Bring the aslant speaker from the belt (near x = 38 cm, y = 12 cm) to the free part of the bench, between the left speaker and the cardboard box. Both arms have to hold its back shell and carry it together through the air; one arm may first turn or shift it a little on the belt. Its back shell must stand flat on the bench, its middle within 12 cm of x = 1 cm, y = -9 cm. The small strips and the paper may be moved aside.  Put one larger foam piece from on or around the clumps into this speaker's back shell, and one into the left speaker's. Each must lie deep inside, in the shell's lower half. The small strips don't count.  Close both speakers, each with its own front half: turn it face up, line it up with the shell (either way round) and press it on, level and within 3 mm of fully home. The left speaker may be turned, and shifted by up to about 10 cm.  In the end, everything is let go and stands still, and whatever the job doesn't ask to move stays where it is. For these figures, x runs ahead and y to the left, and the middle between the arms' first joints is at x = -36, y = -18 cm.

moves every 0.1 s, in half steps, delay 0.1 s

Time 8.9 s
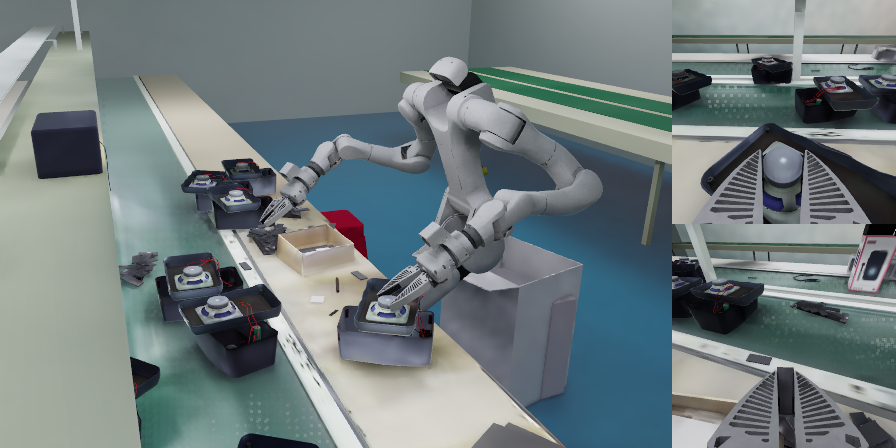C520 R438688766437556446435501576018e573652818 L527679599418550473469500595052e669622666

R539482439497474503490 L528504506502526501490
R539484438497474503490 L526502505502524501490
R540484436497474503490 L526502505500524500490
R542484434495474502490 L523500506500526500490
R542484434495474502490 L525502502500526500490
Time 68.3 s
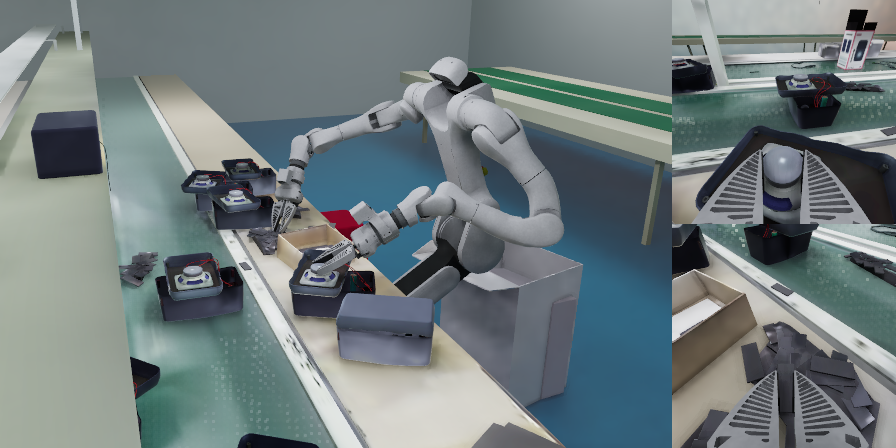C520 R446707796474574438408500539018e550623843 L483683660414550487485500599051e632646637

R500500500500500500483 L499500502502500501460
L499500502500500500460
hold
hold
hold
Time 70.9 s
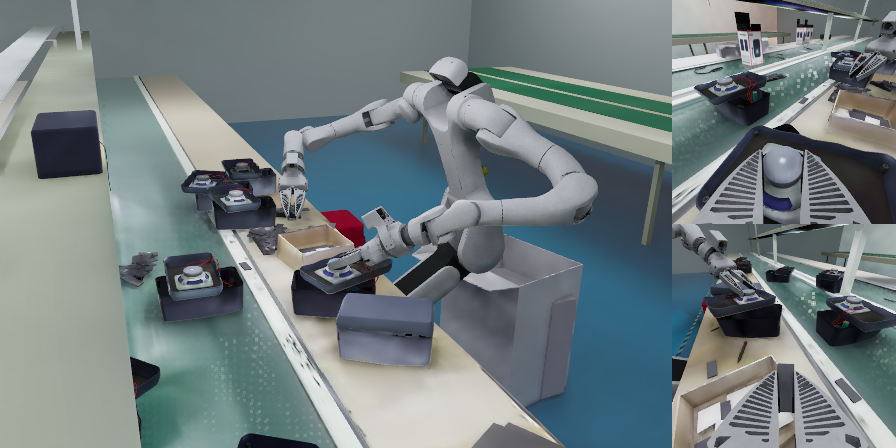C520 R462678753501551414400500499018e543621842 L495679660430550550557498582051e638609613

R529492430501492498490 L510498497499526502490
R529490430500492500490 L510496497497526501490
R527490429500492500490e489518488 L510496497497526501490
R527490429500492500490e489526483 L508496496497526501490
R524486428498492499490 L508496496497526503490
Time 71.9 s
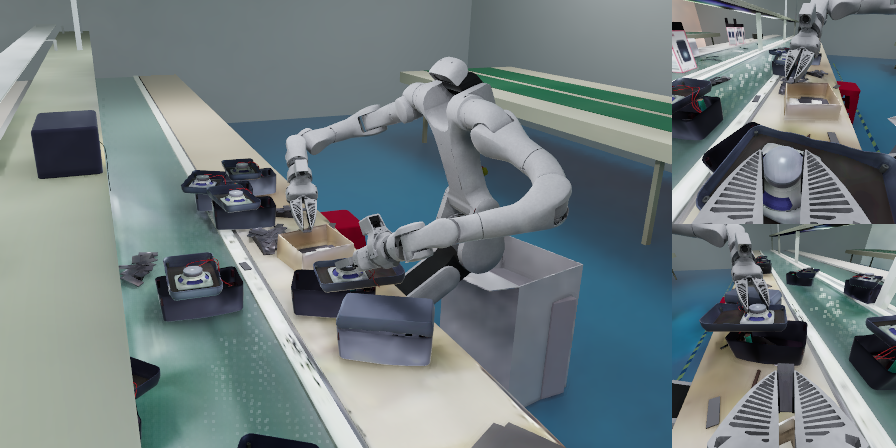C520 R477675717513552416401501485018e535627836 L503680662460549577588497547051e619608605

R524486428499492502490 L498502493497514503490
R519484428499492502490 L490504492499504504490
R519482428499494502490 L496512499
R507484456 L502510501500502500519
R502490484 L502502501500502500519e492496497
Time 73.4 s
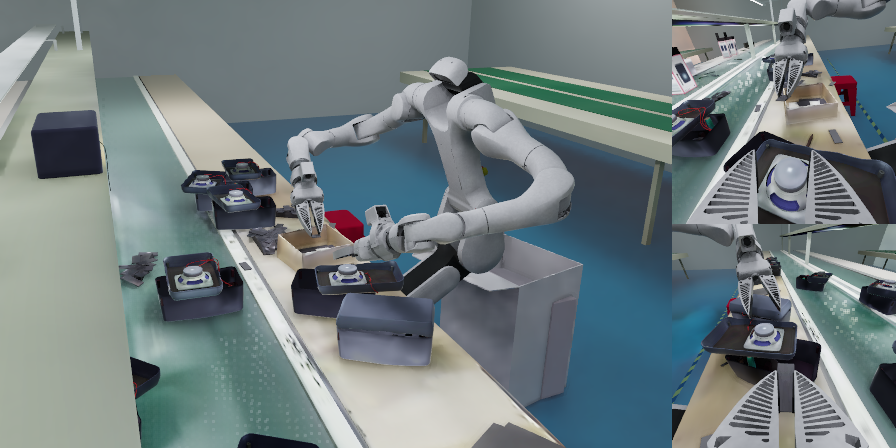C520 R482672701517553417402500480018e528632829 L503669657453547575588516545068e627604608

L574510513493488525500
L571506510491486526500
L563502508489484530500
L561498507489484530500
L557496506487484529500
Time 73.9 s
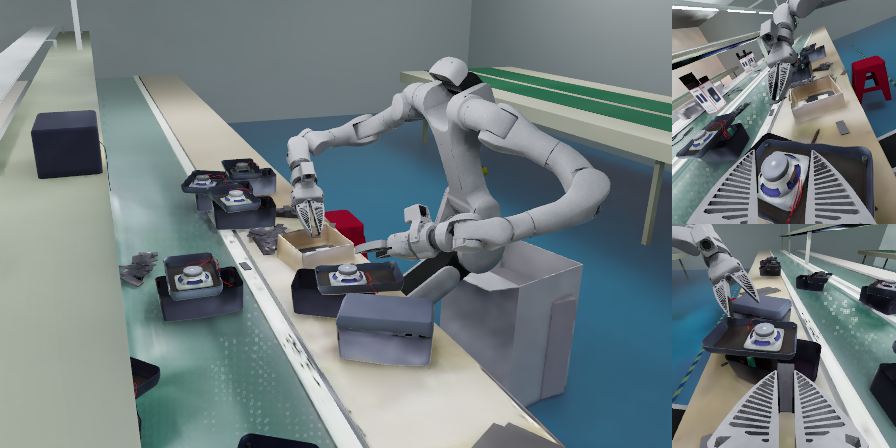C520 R482673701517553417402500480018e529632829 L518670658436541565576541550068e651609623

L554496504486484529500
L551496505484484528500
L547496504482482527500
L545498503480482527500
L545498505479482524500
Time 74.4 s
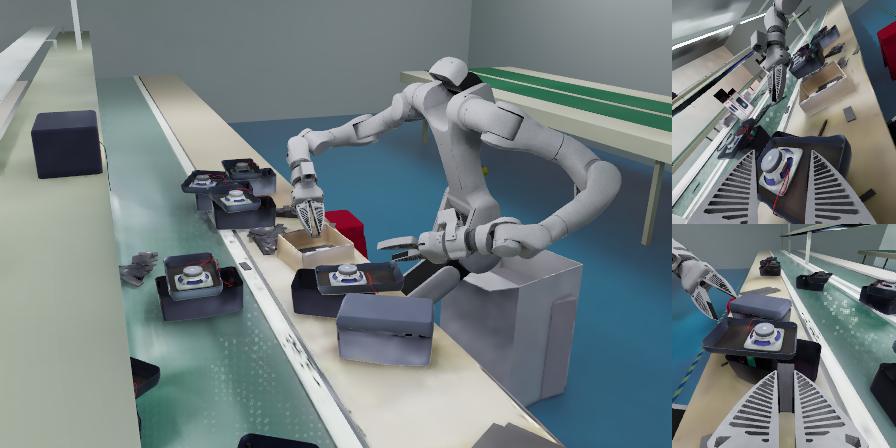C520 R482673701517553417402500480018e529632829 L531670660419533549557566549068e668613649

L541498504479480524500
L538498505479480524500
L539500503477480524500
L535500504477480524500
L528504504477478524500e461522628
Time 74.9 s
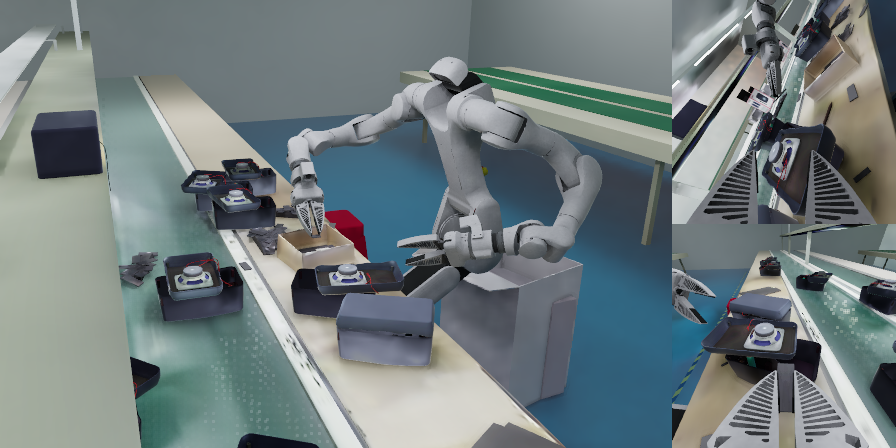C520 R482673701517553417402500480018e529632829 L544672662407524528533587537068e671618684

L523506506477478524500e474494597
L520514505475478523500
L519526507469478521500e472482585
L512536508467476520500e479476571
L506538506468476518500e489474549
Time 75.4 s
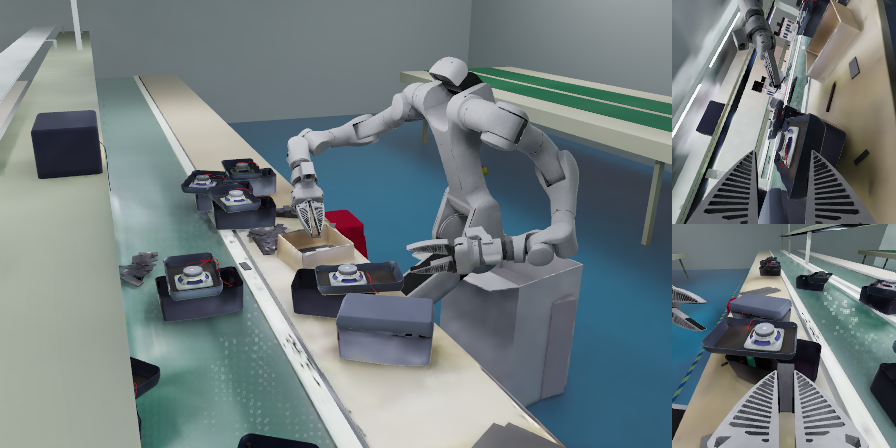C520 R482673701517553417402500480018e529632829 L547678663402516512519595526068e665619702

L506534508469480516500e496476530
L506518506480488510500
L505514498488490504500
L499516497490492503500e514492486
L498516499490492503500e519492475
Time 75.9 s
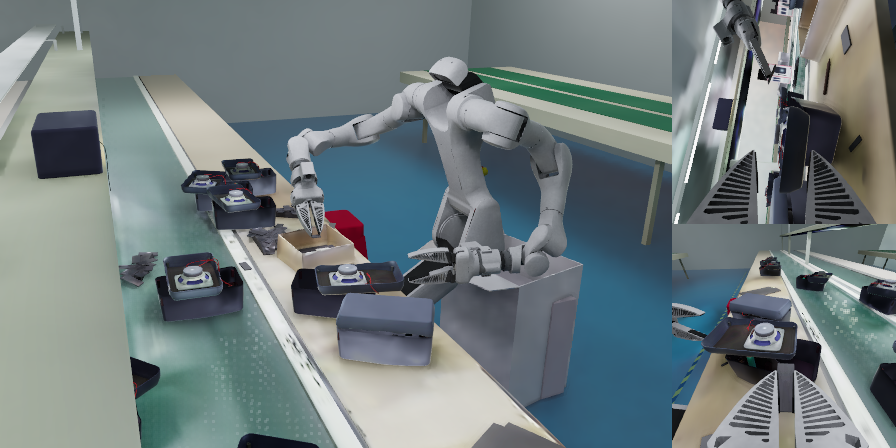C520 R482673701517553417402500480018e529632829 L547684664400508498508599510068e664616708

L505516498491494501500
L503510499493496502500
L498508499495496502500e512500477
L496508499494496504500e516500467
L503514499493496502500
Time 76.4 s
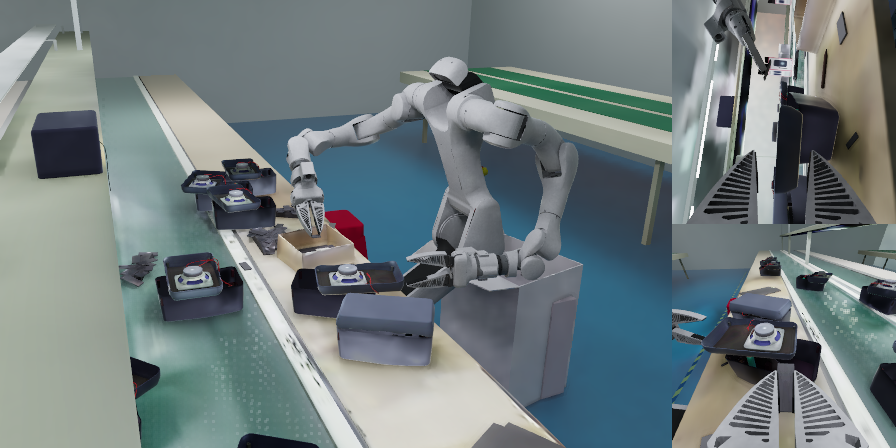C520 R482673701517553417402500480018e529632829 L546688665400506493506600505068e666615704

L501506498495496502500
Le509498482
Le509498480
hold
hold
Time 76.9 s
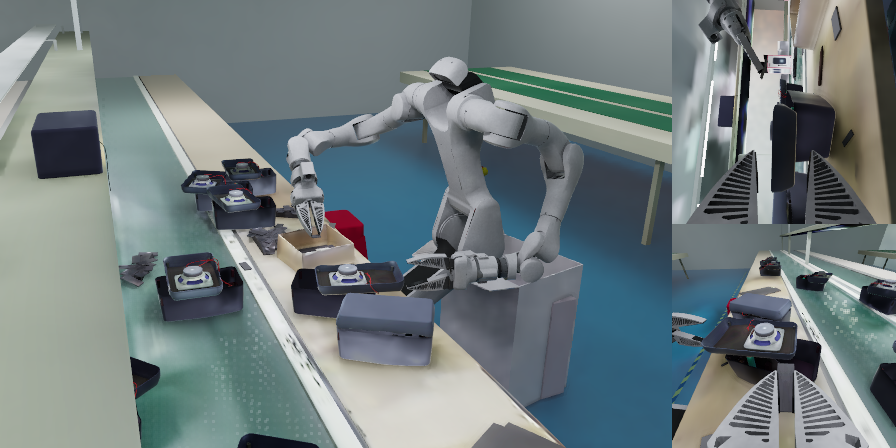C520 R482673701517553417402500480018e529632829 L547689665401505491505600502068e668616700

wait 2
L482500496
L465502496498500499500
L453496496e504514472
L451496495e508514460
L455498497496500499500
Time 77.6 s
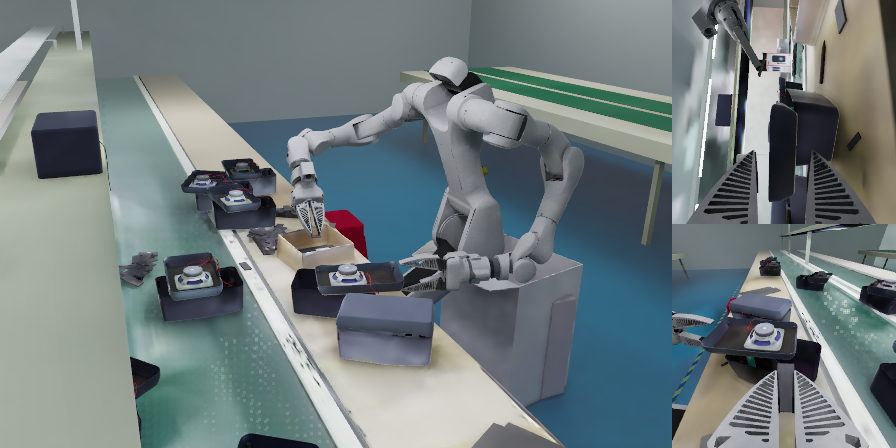C520 R482673701517553417402500480018e529632829 L540690664401505490505600502068e668617698

L453496496
L472494496497500501460e502510477
L488494498497500501460e507504475
L500500500498502499460
L499502502500500500460
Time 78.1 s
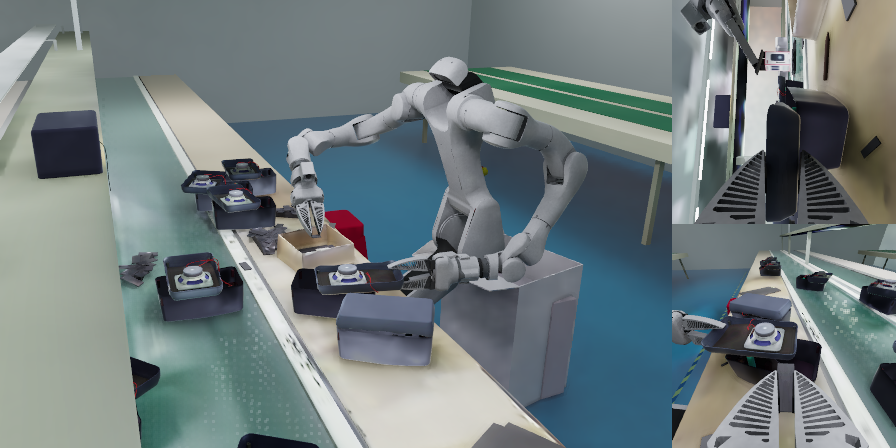C520 R482673701517553417402500480018e529632829 L533689663401505490505600500044e668620693

L499500502500500500460
L499500502500500500460
L499486502
L499474502
L498456506516500503490
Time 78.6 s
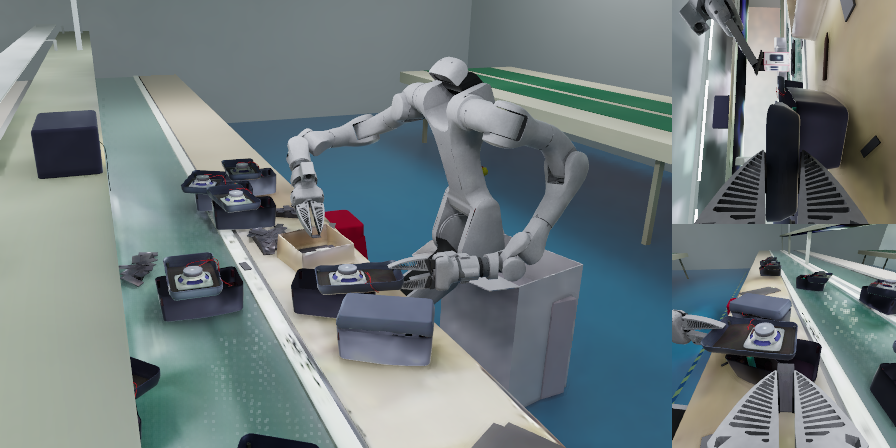C520 R482673701517553417402500480018e529632829 L533688663401506490506600500044e669619693

L497446508533500508490e523470472
L499444515538500507490e525466466
L499448521538502505490
L499456521538502505490
L498462518538502505490
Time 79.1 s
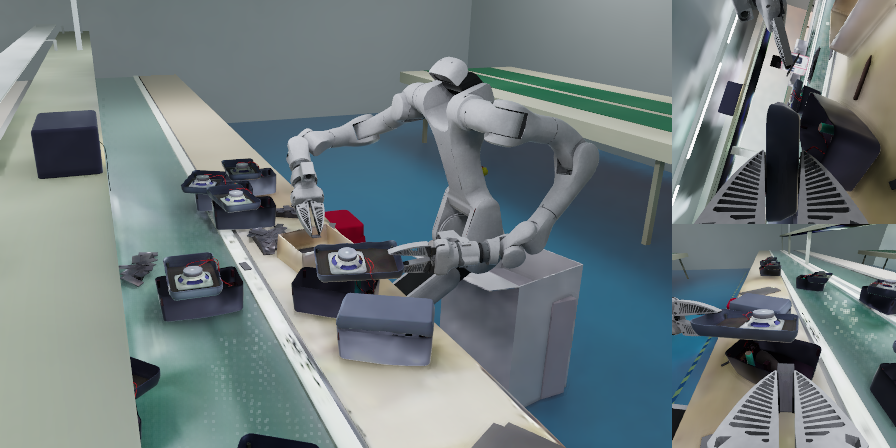C520 R482673701517553417402500480018e529632829 L533677665401505490502596528044e673612689

L497472514538502505490
L498478512538502505490
L499488510553500506490
L499494508566500506490
L499496508573500509490
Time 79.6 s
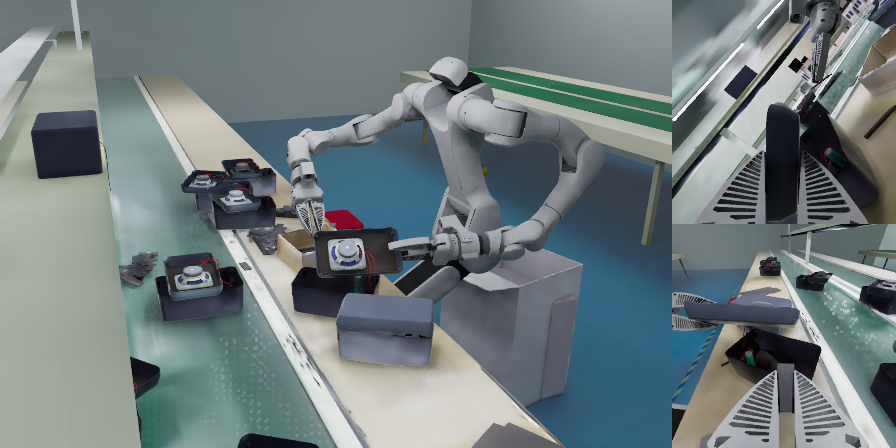C520 R482673701517553417402500480018e529632829 L533672666400505491498576565044e675610685

L497496508578500509490
L497496508581500510490
L499496510581502510490
L499496510584502509490
L497496509586502509490
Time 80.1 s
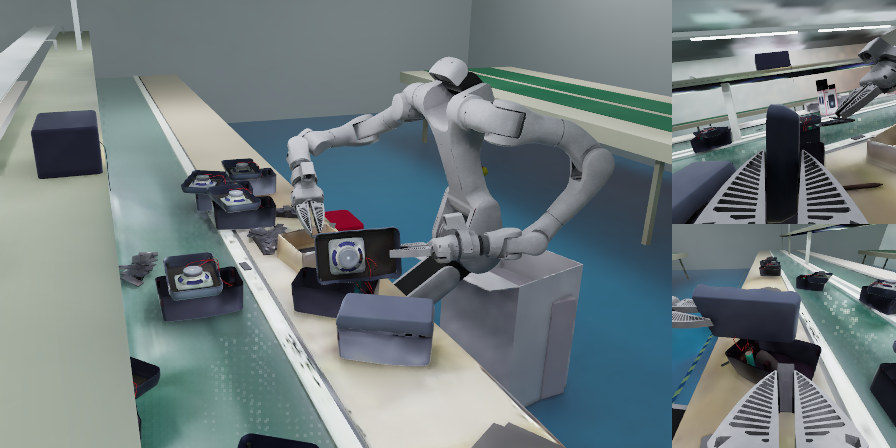C520 R482673701517553417402500480018e529632829 L533673665400504491491510599044e674612670

L497494509588500510490
L497490509590500511490
L495488509591502511490
L494486506591502513490
L494486506585500511490
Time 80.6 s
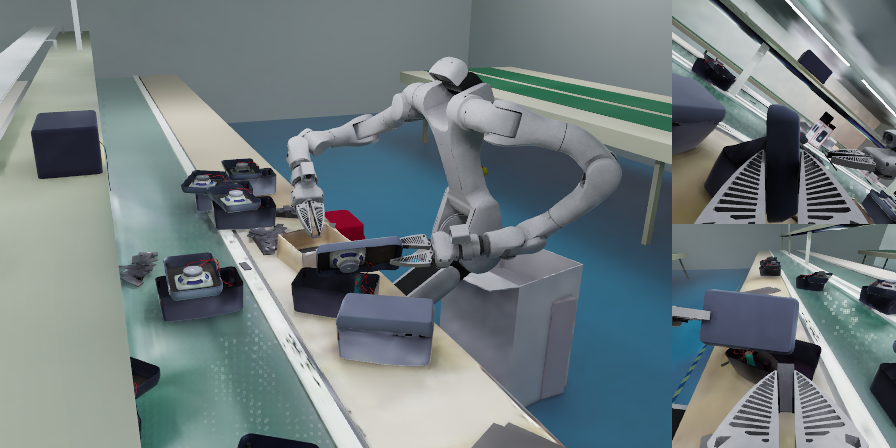C520 R482673701517553417402500480018e529632829 L533675665400504491491433574044e669614651

L495486509581500512490e486490463
L523494512559496513490e504492501
L555504507540492512490
L565518502532488511490
L554518502526490509490
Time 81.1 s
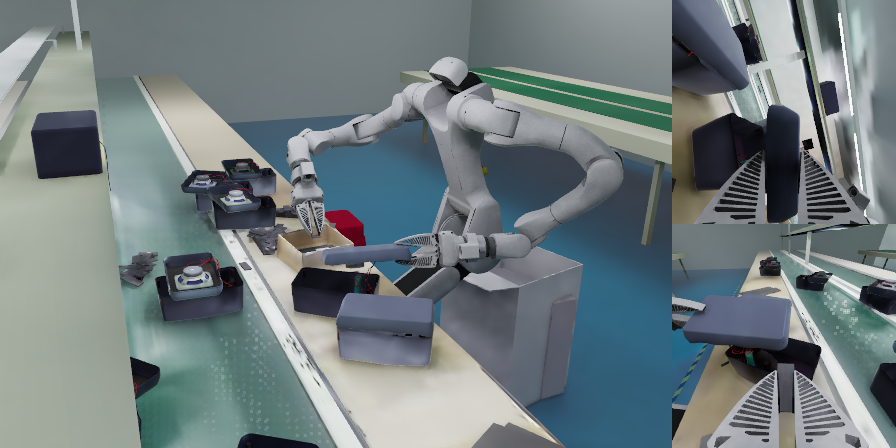C520 R482673701517553417402500480018e529632829 L542676666401499486498403523044e668613647

L542514502521492507490
L521504501511496504490
L518506502509496503490
L521506501511496504490
L520508503511496504490
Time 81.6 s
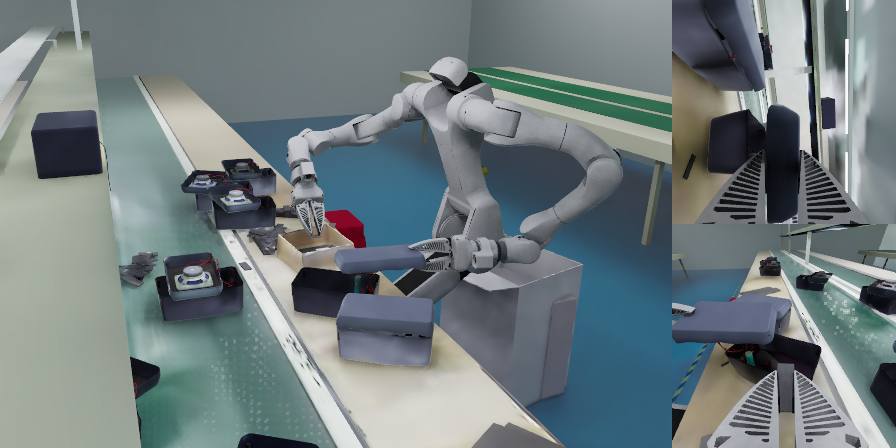C520 R482673701517553417402500480018e529632829 L548678666402497481501401511044e669613651

L516506502509496505490e506502519
L512504502508498503490
L509502499506498502490
L509502499505498504490
L509504499505498504490
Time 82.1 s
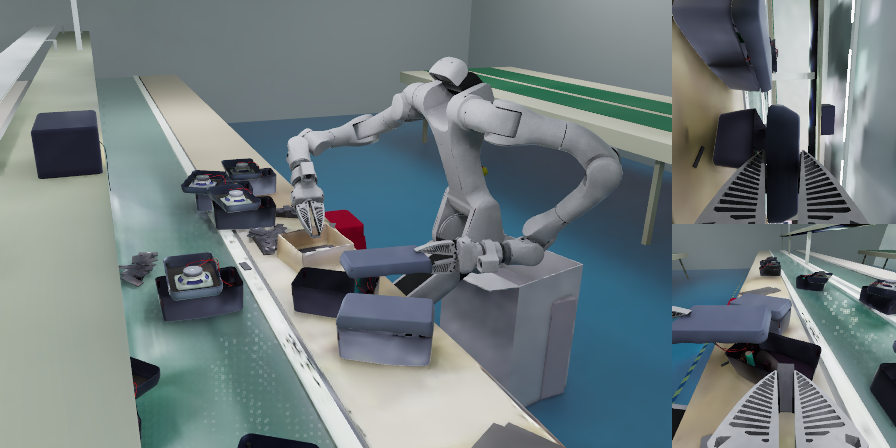C520 R482673701517553417402500480018e529632829 L553680667403496478503400504044e670613653

L508502501506498502490
L506500500e507498515
L504498501e505498515
L501498503
L499496504
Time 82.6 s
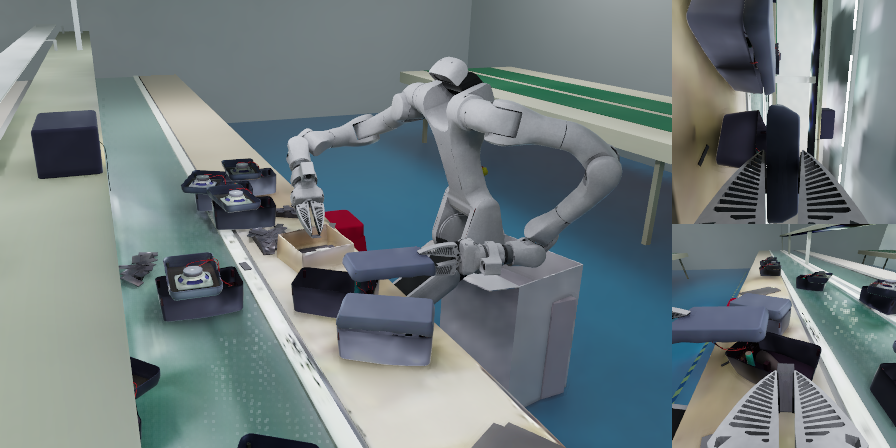C520 R482673701517553417402500480018e529632829 L554681666403496477503400501044e671613655

L499496504
L499496504
L499496502
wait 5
R500512470504508501490
R501522443508516501490
R503520431510518501490
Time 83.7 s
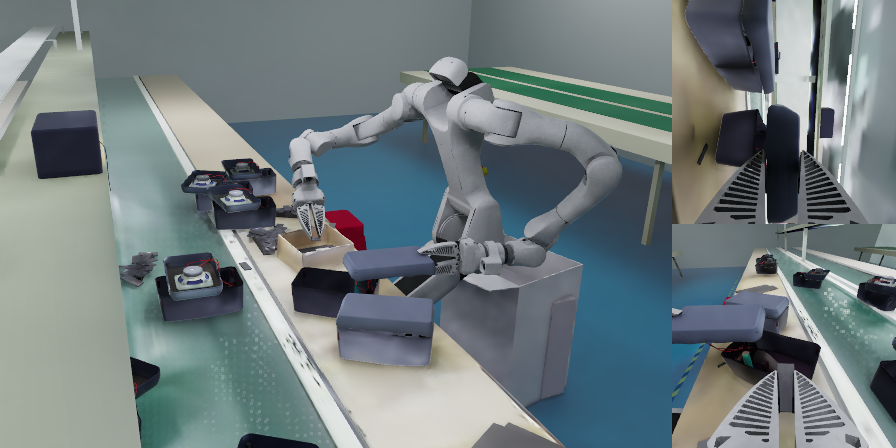C520 R482675698514555417401501484018e528634828 L554681667403496477504400501044e671613655

R499506455506510502490
R498506453504510501490
R496518439508518503490
R502516429508520501490 Le504500514
R500502453504510501490 Le505500515
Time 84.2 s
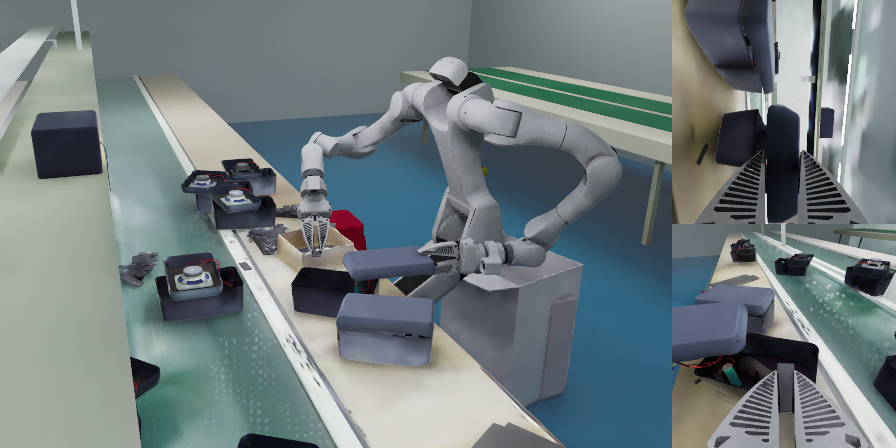C520 R483681684503561421400502498018e526642818 L554681667403496477504400502044e671613655

R498506453504510501490 L502506501
R495522441508516503490 L500506500
R502522429510518501490
R498506453506510502490
R498518463504504501490
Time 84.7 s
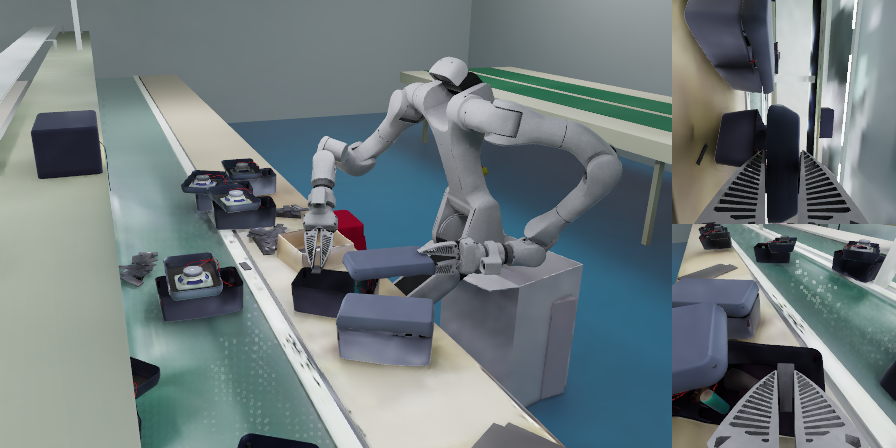C520 R484687671493567426401501510018e525651801 L554681667403496477504400501044e672613657

R492548468510506501490
R496542471509506499490
R493542478509504499490 Le504498514
R491560484511502500490e484496479 Le505498515
R493540491506500500490e482492491
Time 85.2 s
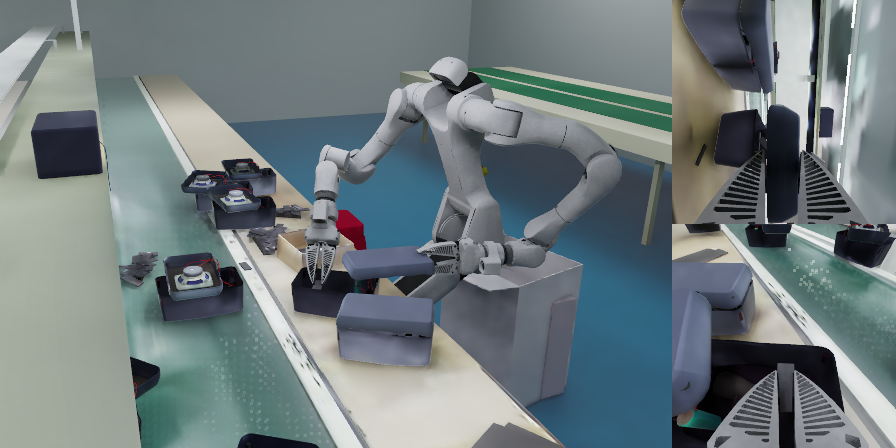C520 R484699665491572432401501514018e525653791 L554681666403496477504400502043e672613658

R486516491
R492518493502500501490
R495526496
R493524495
R495514496497502501519
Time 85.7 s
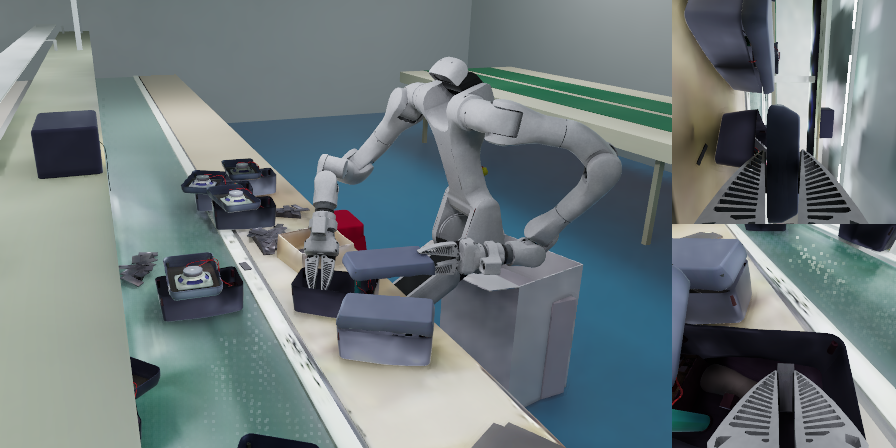C520 R483706664491575434401500514018e523653790 L554681667403496477504400501043e672612658

R496504499498502499519e495496509
R496500499500500500517e492494506
R492496497
R494496498
hold
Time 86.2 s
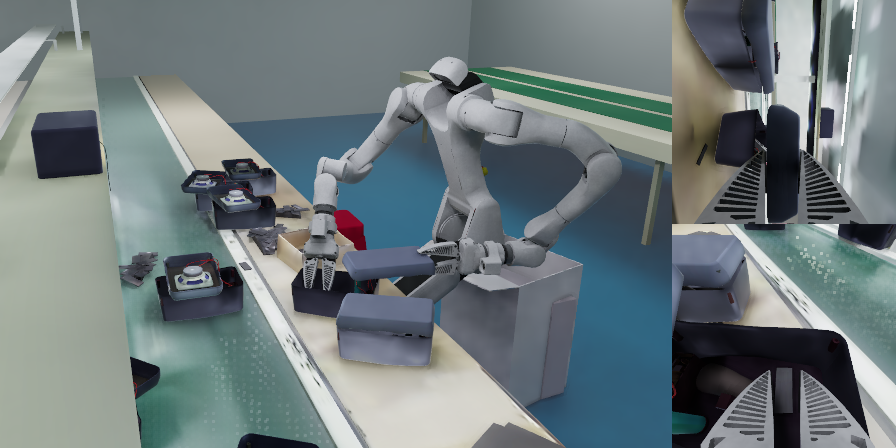C520 R483708664491574434401500514035e522652791 L554681667403496477504400501043e672612658

hold
R499468504495500502500
R499438508491500501500
R505448510494500500500
R507452515494500500500 Le504500512
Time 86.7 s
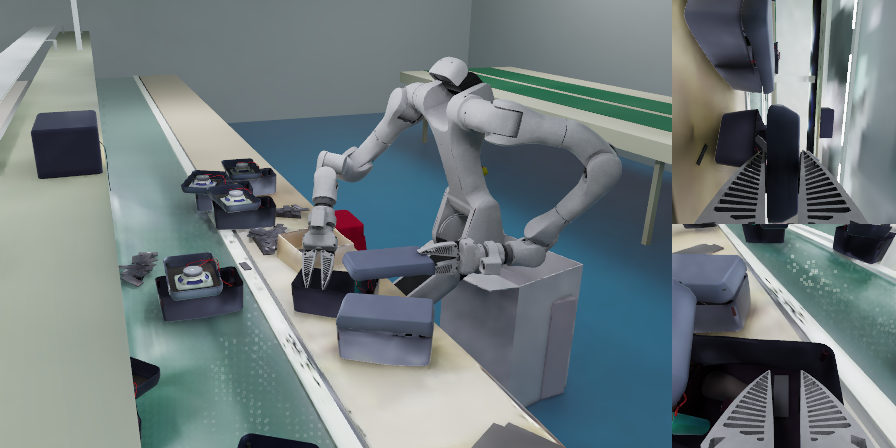C520 R482700664490571431401500514035e522652794 L554681667403496477504400501043e672612659

R509440518491500501500 Le504500514
R507454517494500500500e491486531
R512464532494500500500e496480552
R502454547490500503500
R507462547491500501500
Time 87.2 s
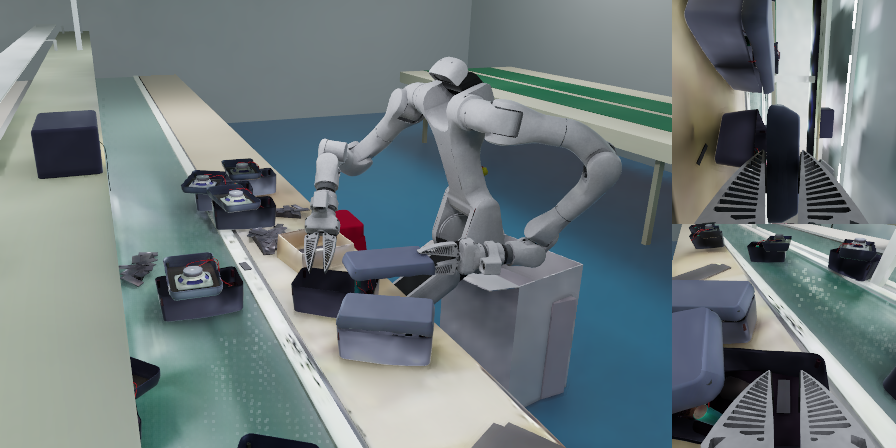C520 R483687669489566426401500514035e523649802 L554681667403496477504400501043e673612659

R517478553494498500500 L478498496500508500490
R520480562492498499500 L453496494501516498490
R521484565494500500500 L446490496501518498490
R525490566494500500500 L444490495501518498490
R528488570492498499500 L441492492501520498490
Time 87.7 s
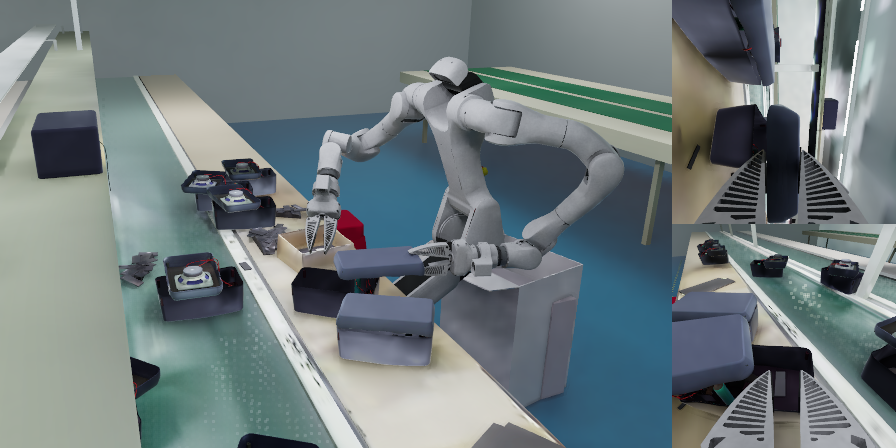C520 R484678683487560421401499515035e530642821 L546681666401498487502400501043e671611652

R530494566494498498500 L443492493501520498490
R534498565495498496500 L445494493501518498490e481498459
R533492567493498495500 L445496493501518498490e479500463
R539498565493498495500 L449494495501516498490
R531514539498498495500 L448496496501516498490
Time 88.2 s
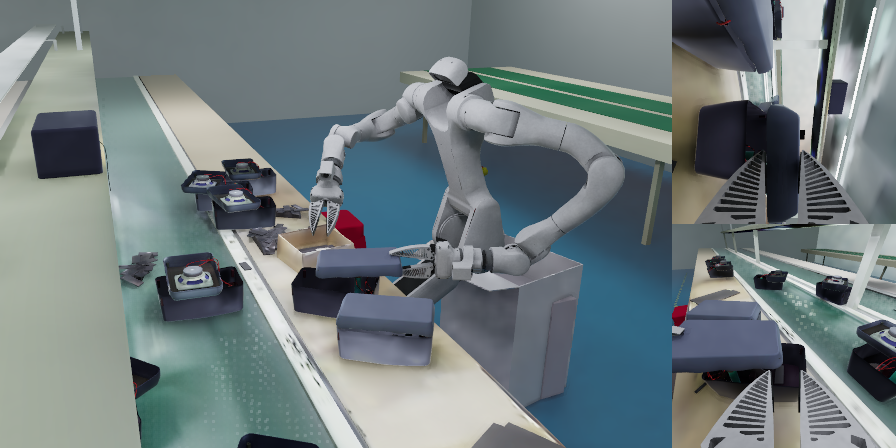C520 R486671700486553416401498515035e544629838 L533680663400501503499400502043e666610640

R523518512500500494500 L451498495500516500490
R504504501 L457496495500514500490
L475498498500508500490
L480498497502506501490
L478500496503506499490
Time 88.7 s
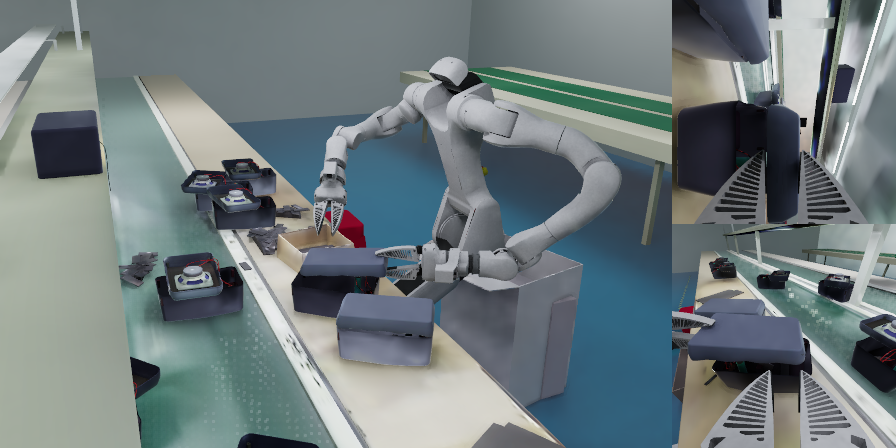C520 R489673703488553416401500514035e550627841 L523681663401502514498400502043e659611632

Re504510495 L477500494501506498490
Re504510495 L480498497
L482496496500504500490
L484496497
L486498497500504500490e494506498
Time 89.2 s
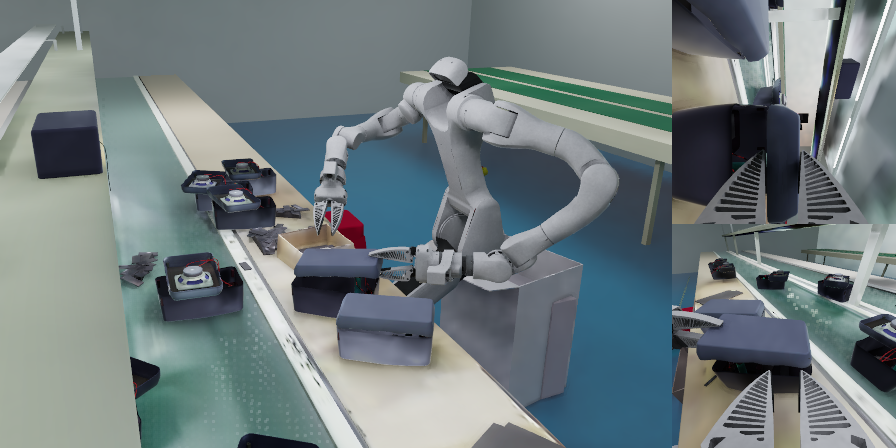C520 R489673703488553416401500515035e551628840 L519681662402503518497400502043e657611629

L487500495
L487498493502502501490
L491498495
L495498496
L497498497
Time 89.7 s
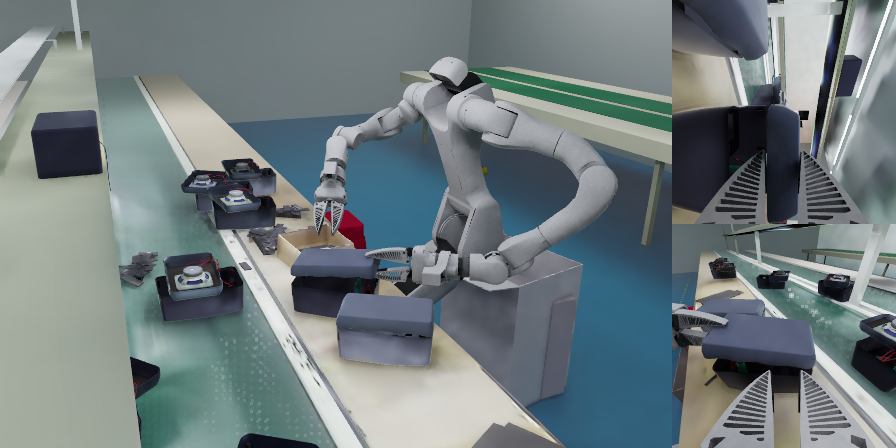C520 R489673703488553416401500515035e551628840 L517681662402504520497400502043e656612628

L496498499
L498498499
hold
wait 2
L500506500
L497514501501502498490
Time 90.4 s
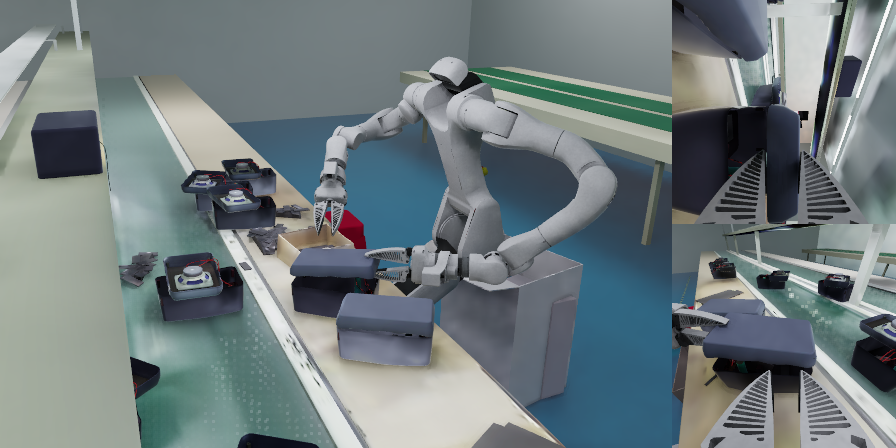C520 R489673703488553416401500515035e551628840 L517681662402504520497400502043e655612628

L498514499
L498514499
L500514500
L498510499
L497510501
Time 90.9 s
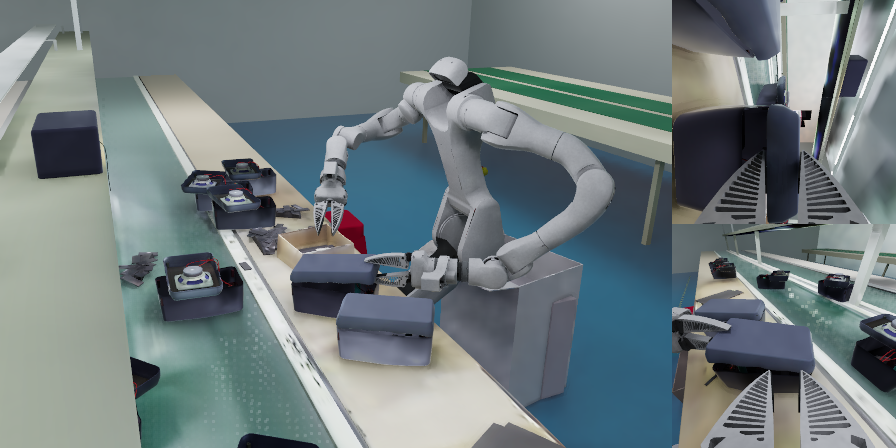C520 R489673703488553416401500515035e551628840 L517685662402505521496400501043e654614628

L497512501
L499508502498500499514
L502504501498500499505
hold
hold
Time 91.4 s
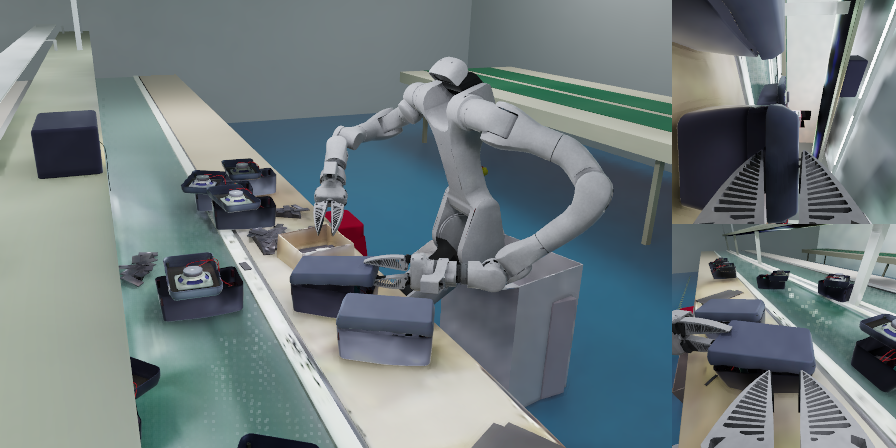C520 R489673703488553416401500515035e551628840 L517686662402504521496400501047e654616628

hold
hold
L507502498
L511502498
R506502470496498501525 L514504496
R513502441491498501525 L515504495
